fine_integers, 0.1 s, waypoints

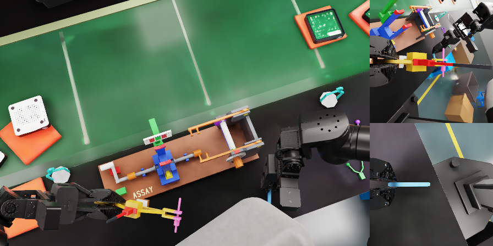R 207 -235 30, -25 11 -96, 41 91 0, 7. L 281 152 198, -25 -82 -52, -86 44 -27, 8. Camera 153 38 1142, 28 -9 -96, -32 -95 0
20657,-23542,3008,-5952,-28111,-779,714,28113,15181,19761,10305,-20186,9135,793

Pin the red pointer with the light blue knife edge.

21116,-23491,11827,-6003,-28280,-870,0,28171,15269,19723,10314,-20178,9167,0
